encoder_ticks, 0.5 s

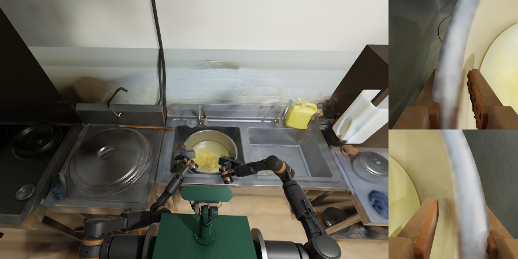R joints 9 94 130 67 46 -68 -52, 617 -227 186, 62 -40 -67, -42 -90 14, 20. L joints -138 -124 113 -62 47 68 -45, 675 134 184, 68 9 -73, 14 -99 0, 15. Camera -107 23 1381, 64 3 -77, 4 -100 -1
2145,3121,3526,2808,2569,1275,1462,20,477,633,3335,1341,2586,2822,1532,15

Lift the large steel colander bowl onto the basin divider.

2235,3090,3552,2897,2599,1247,1448,0,444,599,3332,1279,2567,2896,1578,0
